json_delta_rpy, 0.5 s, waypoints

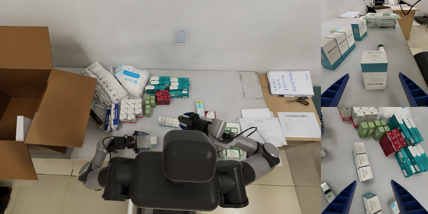R 339 -77 237, 49 47 -74, 87 -35 35, 64. L 233 158 71, 14 -97 -21, -99 -14 0, 91. Camera -16 45 1218, 41 2 -91, 3 -100 -1

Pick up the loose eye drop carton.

{"right": {"position": {"x": 0.0, "y": 0.1, "z": 0.0}}, "left": {"position": {"x": 2.3, "y": -25.7, "z": -12.3}, "rotation": {"roll": -0.1, "pitch": 0.0, "yaw": 0.1}, "grip": 0.79}}
